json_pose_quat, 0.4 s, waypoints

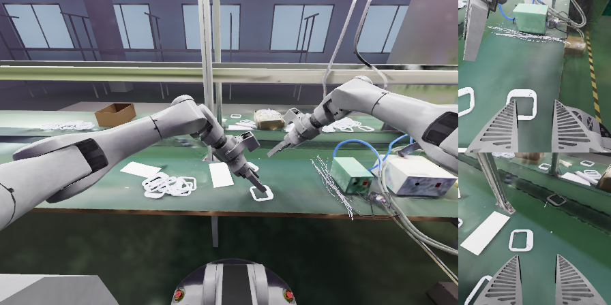R 495 -188 131, 48 38 -79, 62 -79 0, 69. L 314 -90 97, 14 -60 -79, -98 -22 0, 68. Base. Camera -240 26 551, 86 0 -50, 0 -100 1
{"right": {"position": [0.495, -0.188, 0.131], "rotation": [0.104, -0.894, -0.310, -0.305], "gripper": 0.069}, "left": {"position": [0.314, -0.090, 0.097], "rotation": [0.202, 0.738, -0.591, 0.256], "gripper": 0.068}, "base": [0.000, 0.000, 0.000]}

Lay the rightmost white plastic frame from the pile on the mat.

{"done": true}
